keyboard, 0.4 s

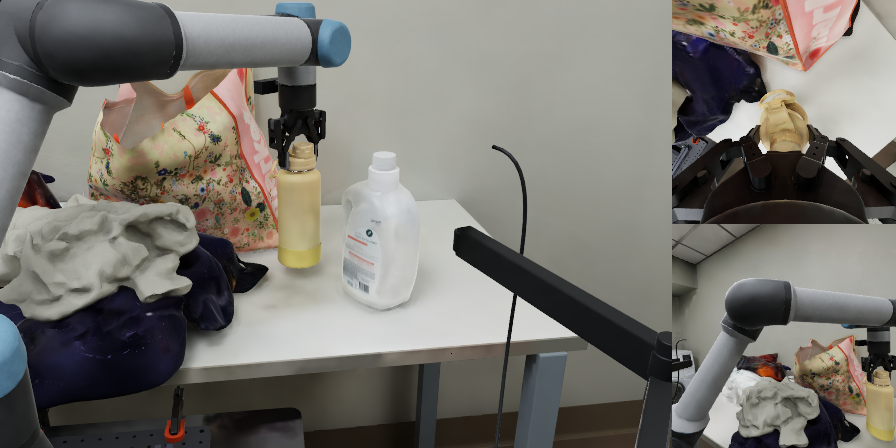R -75 354 1246, 0 100 0, 68 0 73, 68. Camera 611, 0 37 93, 100 0 0

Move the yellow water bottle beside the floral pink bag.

> f23 w2 x40
